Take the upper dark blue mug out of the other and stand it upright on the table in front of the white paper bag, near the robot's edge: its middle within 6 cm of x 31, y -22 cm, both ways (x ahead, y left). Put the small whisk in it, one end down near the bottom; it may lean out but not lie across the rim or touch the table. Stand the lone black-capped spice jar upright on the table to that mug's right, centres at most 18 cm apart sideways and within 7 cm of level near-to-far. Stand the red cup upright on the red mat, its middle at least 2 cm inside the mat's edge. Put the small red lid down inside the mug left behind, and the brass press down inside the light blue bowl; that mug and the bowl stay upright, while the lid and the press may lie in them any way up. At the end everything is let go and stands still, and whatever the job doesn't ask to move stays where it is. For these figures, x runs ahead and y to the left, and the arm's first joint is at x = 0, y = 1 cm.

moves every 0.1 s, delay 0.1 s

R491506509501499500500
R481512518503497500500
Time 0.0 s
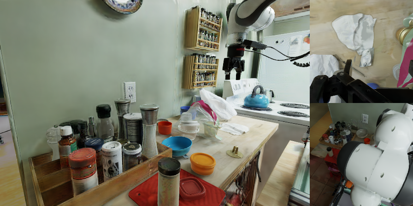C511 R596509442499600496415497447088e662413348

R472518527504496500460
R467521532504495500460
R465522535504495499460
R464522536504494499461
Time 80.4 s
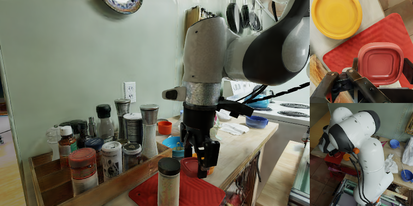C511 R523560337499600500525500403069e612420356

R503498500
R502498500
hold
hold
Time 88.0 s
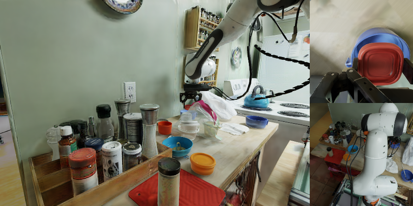C511 R554556493502598519400500507069e605431394

R497504505
R499501502
hold
R501497499
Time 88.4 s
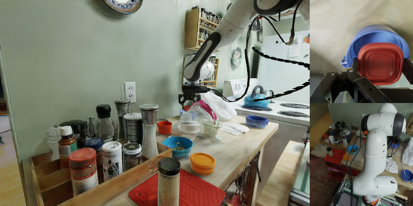C511 R553558495502598521400501506069e603433395

R501497498
R501498497
R501498497
R501498497
R501498497
R501498497
R501498497
R501498497
R502499497
R502499497
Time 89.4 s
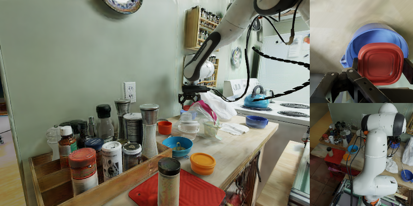C511 R553558495502598521400500506069e603433395

R502500497
R502500497
R501500498
hold
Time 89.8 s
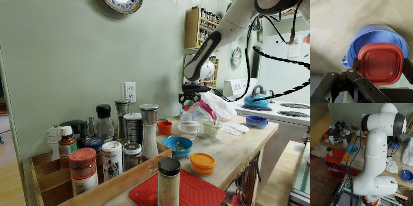C511 R553557495501598521400500507069e604433395

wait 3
R500505503
R500510505
R500515507
R500519509
R500518510
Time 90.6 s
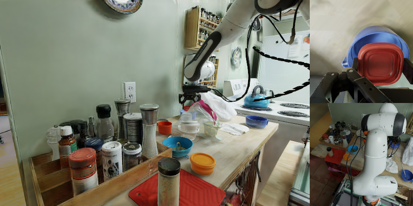C511 R553558494501598520400500507069e604432395

R499519511
R497518512
R496518513
R495516513
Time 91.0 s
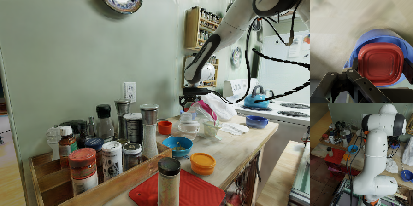C511 R555562494503598520400501507069e603434396

R495516513
R495516514
R494515514
R494513514
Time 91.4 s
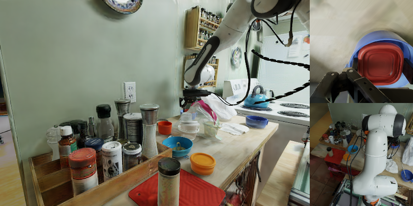C511 R555564494503598520400501507069e602435397

R494511514
R494509513
R495508513
R495508513
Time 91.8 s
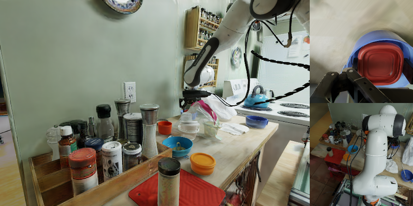C511 R555565494503598520400501508069e602436398

R495508513
R495508511501498501514
R497506508501498500507
R498504504500498500507
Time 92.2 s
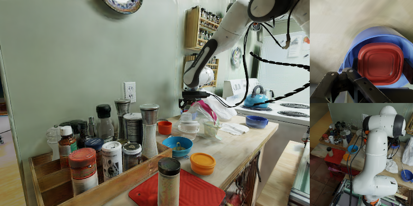C511 R554567497502598521400500508072e601437399

R499500501
R499499499
R500498499
R501498498
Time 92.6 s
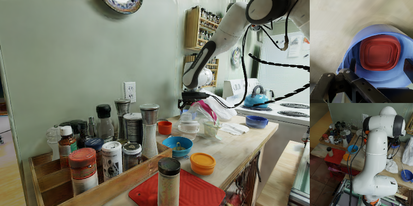C511 R553568498501598521400500506076e600439400

R501498498
R501498498
R501498498
R501498498
R501498498
R501498497
R501498497
R501498497
R501498497
R501499497
R501499497
R502500497
R502500497
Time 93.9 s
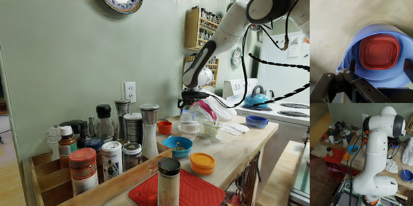C511 R553567498501598521400500506076e600439400

R502500498
R502501499
R501500499
hold
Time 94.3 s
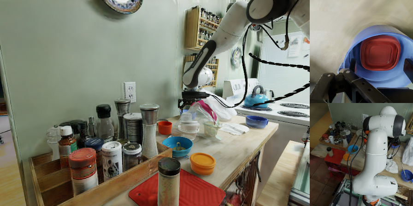C511 R553567498501598520400500506076e600438400

hold
hold
R500498500500500500481
R500496499500500500481
R500489498500500500476
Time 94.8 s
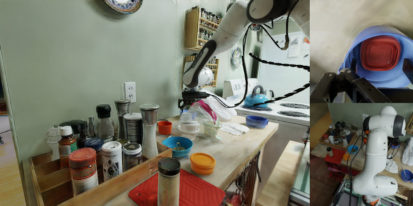C511 R553567497501598520400500506068e600438400

R500483497500500500486
R500473494501500499492
R501466493
R502461486501493498500
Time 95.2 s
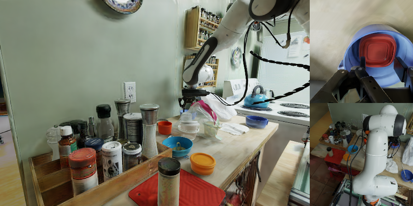C511 R553564497500598520400499506049e602436399

R503458480500487497500
R502461471499480496500
R502464465499476496500
R499469461499473496500
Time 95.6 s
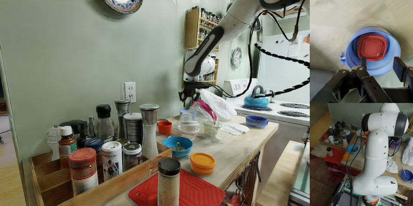C511 R552551491499598518400500493047e608429393

R495472458499472496500
R490473460499471496500
R485472463499471496500
R480472469499471496506
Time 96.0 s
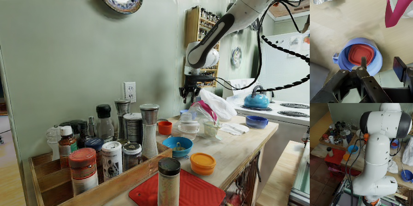C511 R549543480496599515406502466047e615422388

R475472474500472496506
R471474479500472496540
R467475484500472495535
R463478486500472495533
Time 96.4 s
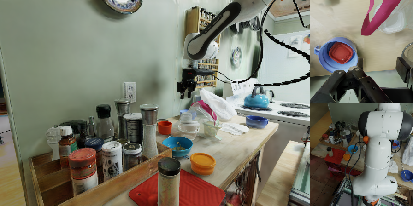C511 R541535469494599511420502440060e619419384

R460481487500472495523
R460487483500472495515
R460493480500472496505
R463502477500472496500
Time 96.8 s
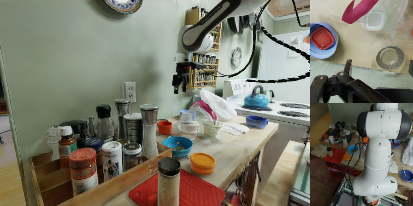C511 R533528463494600508438503422088e619419383

R465509474500473496500
R468517473499473496500
R470522472499473496500
R472527473499473496500
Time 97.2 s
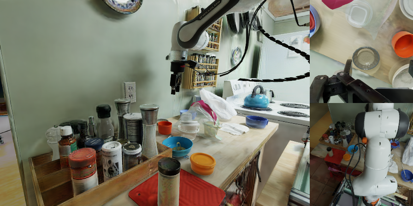C511 R524528450495600504466503406088e617420381

R473531474499473496500
R474536476498473496500
R474540477498473497500
R475541482499479498500
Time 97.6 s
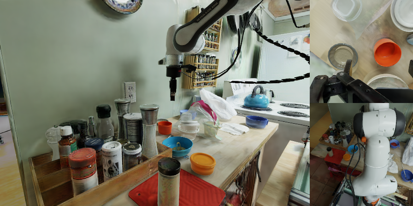C511 R519535440499600501495501400088e613421381

R475539488500485499500
R476535494501491500500
R478526500501495501500
R479523503502498502500
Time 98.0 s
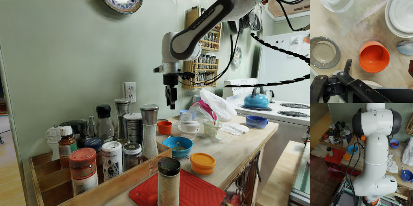C511 R516544433502600498512498401088e609424382

R480521504502500502500
R480520504502500503500
R480520503502501502500
R481520504502501502500
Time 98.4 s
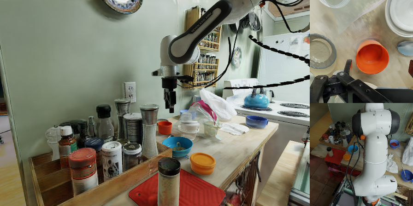C511 R515547431502600498514498401088e606426382

R481519504502501502500
R481519504502502502500
R481519504502502503500
R482516505502502503500
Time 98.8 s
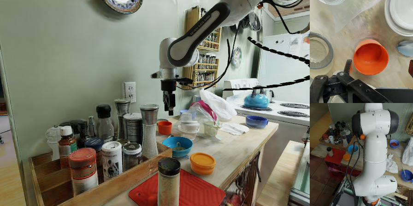C511 R514550430503600498514498401088e605426382

R483514506502502502500
R485512507502502502500
R485510507502502502500
R485510507502502502500
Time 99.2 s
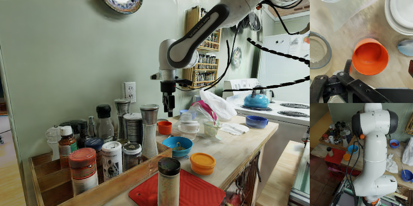C511 R513551430502600498515498401088e604427382

R485510507502502502500
R487509506502502502500
R491508506
R495504504
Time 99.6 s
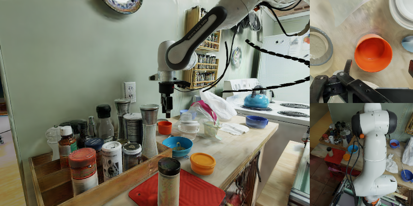C511 R511553430501600499514499401088e602428383

R499501502
R501498501
R502497500
R502497499
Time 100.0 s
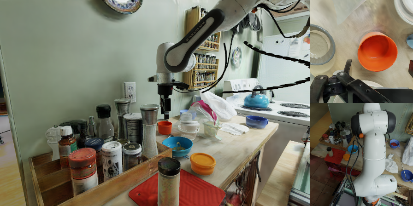C511 R509555432500600500513500401088e601430383

R503498499
R503498498
R503498498
R503498498
R503498498
R503498498
R503498498
R503499498
R503499498
R503500499
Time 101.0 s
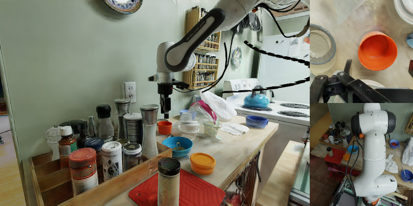C511 R509554432500600500513500401088e601430383

hold
hold
hold
hold
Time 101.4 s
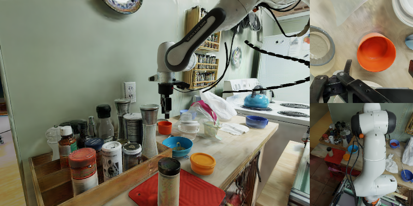C511 R510554431500600500513500401088e601429383

hold
R499514501
R499528501
R499539502
R497547503
R495542503
R493535503
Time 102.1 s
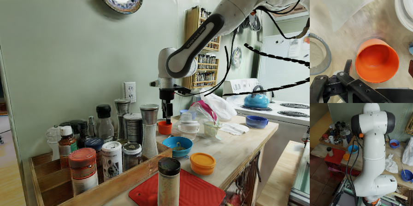C511 R512562431501600500512500401088e599431383

R492522503
R491513503
R491508503
R491506503
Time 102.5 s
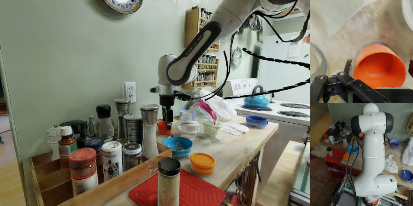C511 R512568431501600500512500401088e596434384

R491506503
R491506503
R492506503500499501460
R493506503500499500460
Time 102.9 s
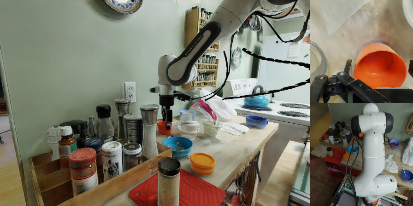C511 R511568431501600500512500401088e596434384

R496504503500499500460
R497502502500499500460
R500499501499499500460
R500499501499499500460
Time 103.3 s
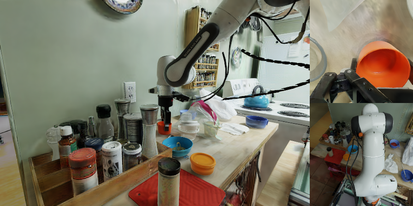C511 R510569431500600500512500401073e595435385

R501499501500499500460
R502499500
R502499500
R502499500
R502499500
R502492499
R502485499
R500475496
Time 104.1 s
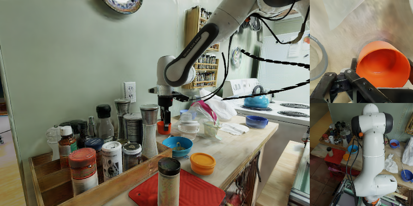C511 R509568432500600500513500401073e595435385

R500466493
R501459490
R503455487
R506464489499501497490
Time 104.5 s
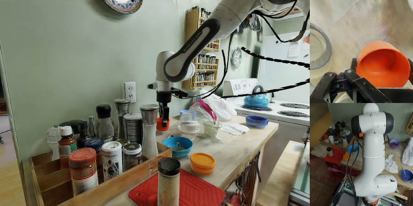C511 R507562432498600500513501401073e597433384

R508475491500501497490
R509486493500501496490
R510492495500502496490
R510494495500502496490
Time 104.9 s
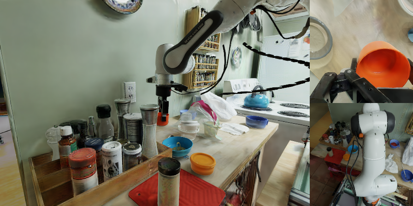C511 R506556430497600500514500401073e599431383

R509494495500502497490
R507493496501502497490
R506493498
R505495500
